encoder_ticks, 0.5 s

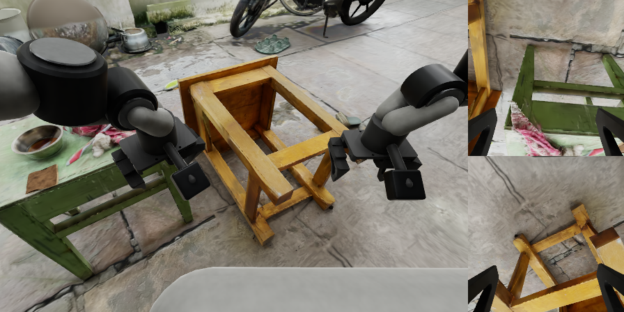R joints -28 85 -19 -143 -14 -48 -85, 353 -184 491, 3 -1 -100, 1 100 -1, 89. L joints -86 84 -87 -140 -22 1 -72, 345 189 513, 15 13 -98, -65 76 0, 89. Torso joints 120. Base. Camera 64 60 845, 69 0 -72, 0 -100 0
1729,3021,1827,426,1889,1507,1081,89,1066,3005,1059,459,1795,2063,1227,89,120,0,0,2048

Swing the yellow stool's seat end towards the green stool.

1729,3021,1827,426,1889,1507,1081,89,1067,3005,1059,459,1795,2063,1226,89,120,18,16,2026
